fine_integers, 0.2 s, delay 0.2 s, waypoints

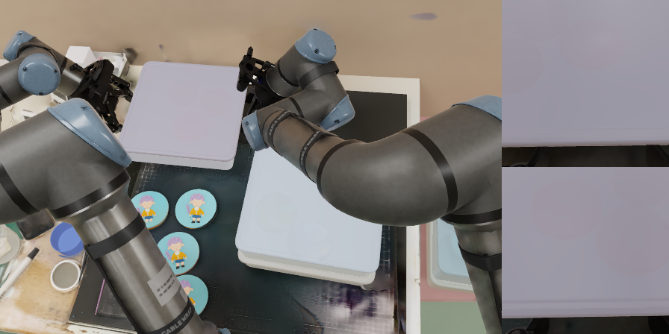R 702 132 37, 5 57 -82, 100 -8 0, 87. L 688 406 44, -4 -60 -80, -100 8 -1, 87. Camera 13 -7 987, 49 10 -86, 6 -99 -8
70212,13188,3745,-19575,-18082,-6127,8732,68812,40575,4417,17665,-19187,6021,8742

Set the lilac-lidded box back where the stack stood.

70075,13653,2940,-19592,-17982,-6217,8690,68693,40171,3451,17526,-19181,6087,8708
